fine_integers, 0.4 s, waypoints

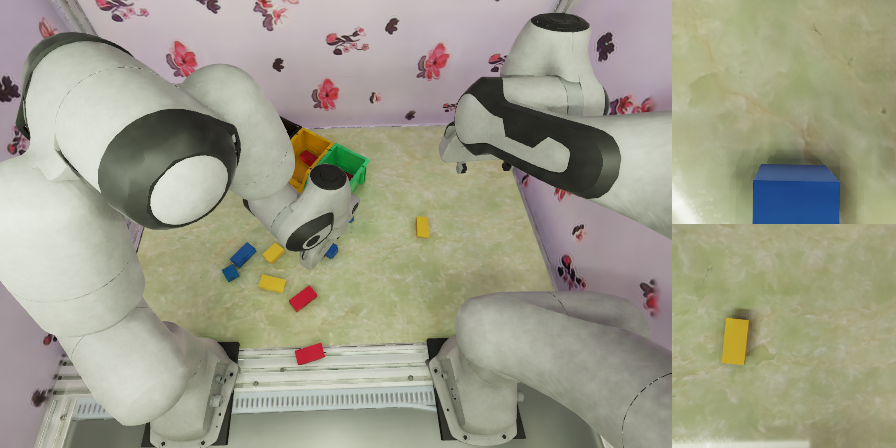R 327 -305 316, -2 -3 -100, 4 -100 3, 78. L 292 8 55, 1 1 -100, 82 -57 0, 56. Camera -115 1 851, 51 -1 -86, -2 -100 0
32681,-30463,31612,31114,543,-270,7800,29152,791,5458,-27812,-14515,-141,5588

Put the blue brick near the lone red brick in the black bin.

32679,-30461,31610,31114,543,-271,7800,29638,914,4710,-27937,-14264,-44,5561
